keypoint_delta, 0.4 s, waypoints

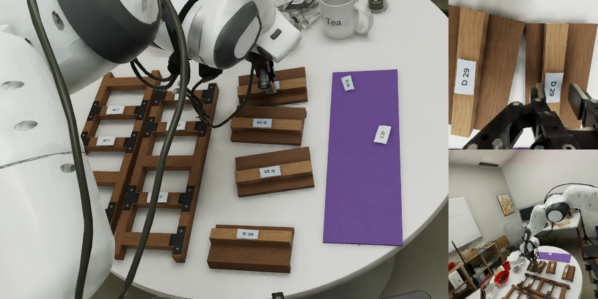R -98 803 753, 1 99 17, 3 -17 98, 33. Camera 853, -19 79 59, 97 23 0

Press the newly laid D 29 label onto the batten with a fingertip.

R500493514499498506498500497
